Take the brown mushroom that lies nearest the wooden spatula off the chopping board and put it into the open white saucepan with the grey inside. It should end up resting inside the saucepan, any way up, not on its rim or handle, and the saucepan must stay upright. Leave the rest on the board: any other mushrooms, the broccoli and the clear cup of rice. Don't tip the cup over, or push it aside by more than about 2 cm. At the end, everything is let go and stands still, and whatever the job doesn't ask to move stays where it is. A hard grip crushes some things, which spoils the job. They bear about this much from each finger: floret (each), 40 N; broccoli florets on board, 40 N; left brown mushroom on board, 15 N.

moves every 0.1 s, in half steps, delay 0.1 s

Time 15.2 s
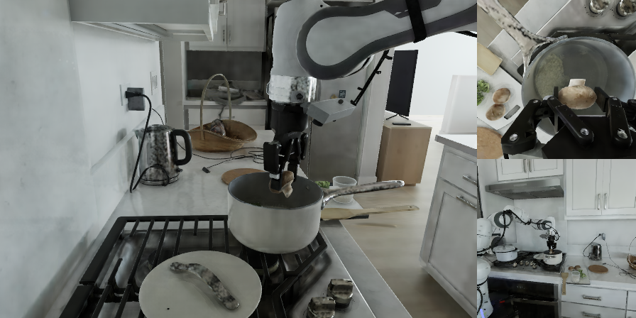C518 R525567407499600500439499421059e630483350

R492586493
R493580499
R495574503
R493562503
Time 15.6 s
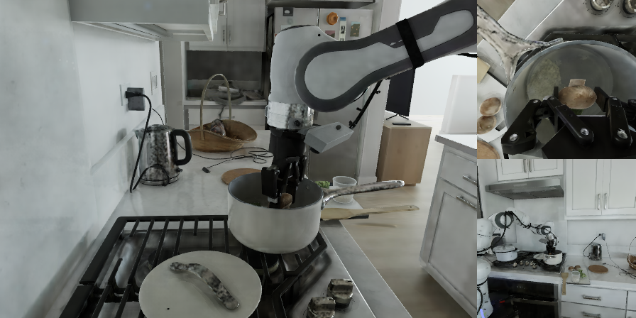C518 R525579405500600500439500421059e628484349

R493554503
R492542502
R492536502
R492528502
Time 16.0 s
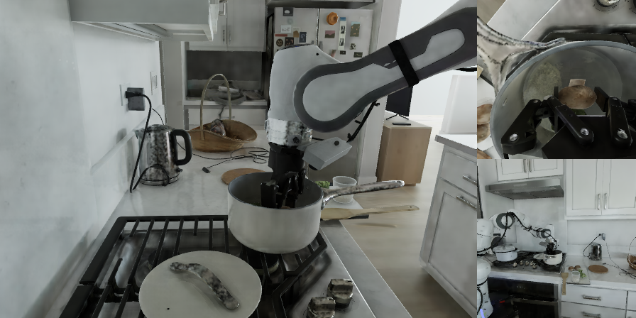C518 R525585405500600500439500421059e627485350

R493522503
R493518503
R493514503
R491512504
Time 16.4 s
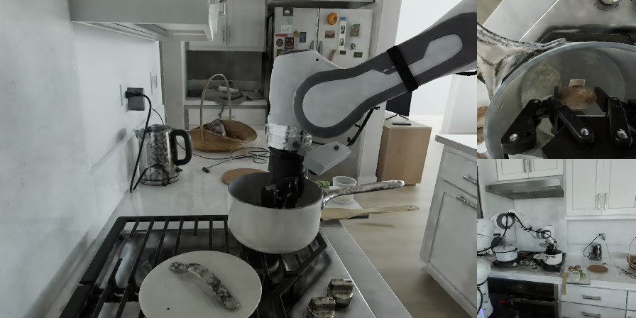C518 R525587405500600500439500421059e626486350

R491512504
R491512504
R491510504
R493508503
R493502503
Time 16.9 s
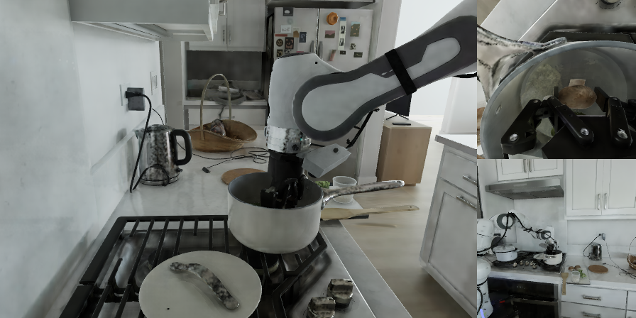C518 R525589405500600500439500421059e626486350

R492498502
R494496501
R497496499
hold
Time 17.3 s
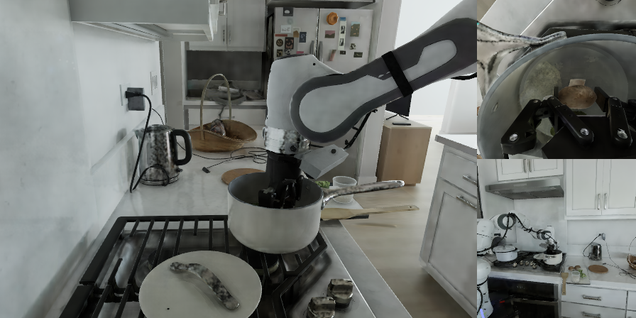C518 R524589405500600501439501421059e625487350

hold
hold
hold
hold
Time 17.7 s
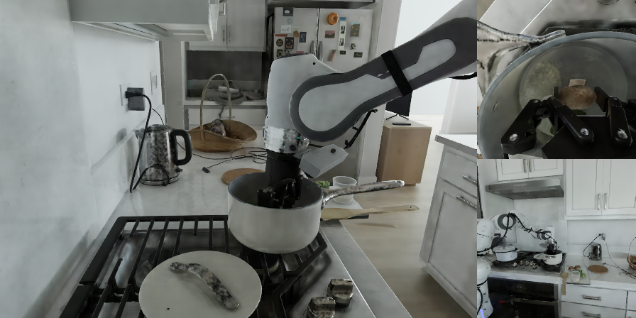C518 R523589405499600501438500421059e625487350

hold
hold
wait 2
R504500500499500498515
R502500499499500498515
